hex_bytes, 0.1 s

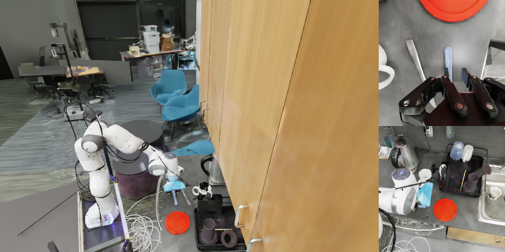R -108 1144 1009, 4 100 1, -99 4 -15, 32. Camera 1205, 0 51 86, 100 0 0

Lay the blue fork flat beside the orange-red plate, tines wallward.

7C67EA8317F78047D5A47
